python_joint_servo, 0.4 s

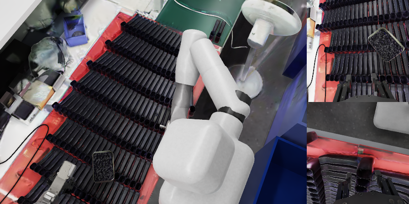R joints 81 45 -135 -133 -48 3 75, 177 -221 66, 12 -24 -96, -20 94 -26, 49. L joints -80 70 86 -107 -34 21 -52, 431 175 257, 23 -57 -79, -97 -4 -26, 42. Camera 53 208 1379, 19 -36 -91, -89 -46 0
right.servo_j([1.409, 0.780, -2.353, -2.326, -0.846, 0.053, 1.308])
right.gripper.move(0.049)
left.servo_j([-1.398, 1.221, 1.499, -1.864, -0.593, 0.370, -0.913])
left.gripper.move(0.042)

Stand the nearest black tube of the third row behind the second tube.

right.servo_j([1.360, 0.764, -2.389, -2.317, -0.938, 0.121, 1.307])
right.gripper.move(0.006)
